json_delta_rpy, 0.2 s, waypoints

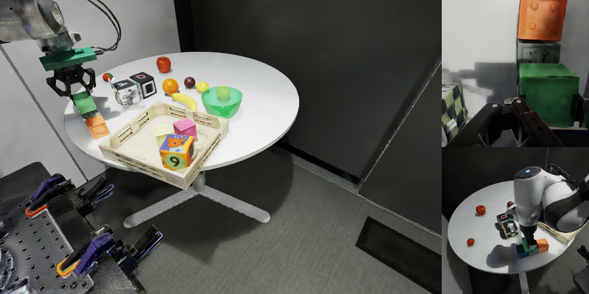R 400 384 98, 0 0 -100, -98 18 0, 48. Camera 206 -426 480, 55 50 -67, 66 -75 -2

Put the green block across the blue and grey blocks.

{"arm": {"position": {"x": 3.9, "y": 5.7, "z": -5.9}, "rotation": {"roll": 0.1, "pitch": 0.0, "yaw": -0.8}, "grip": 0.09}}
